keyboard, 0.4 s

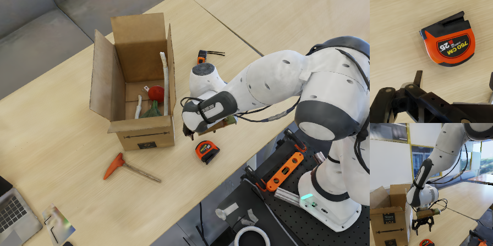R 53 1138 520, 3 98 -20, -93 -4 -37, 84. Camera 1228, -1 89 45, 100 1 0

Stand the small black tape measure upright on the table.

> d1 f4 s3 q3 l1
